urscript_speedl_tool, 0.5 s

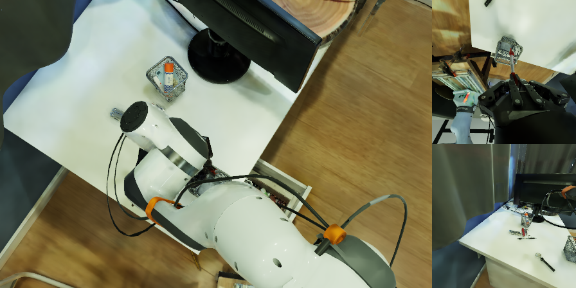R -20 1146 213, 42 90 -15, 25 4 97, 10. Camera 1376, -1 97 24, 100 1 0

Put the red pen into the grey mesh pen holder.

speedl(in_tool([-0.010, -0.023, 0.006, 0.00, -0.09, 0.04]), a=5)
rq_move(255)
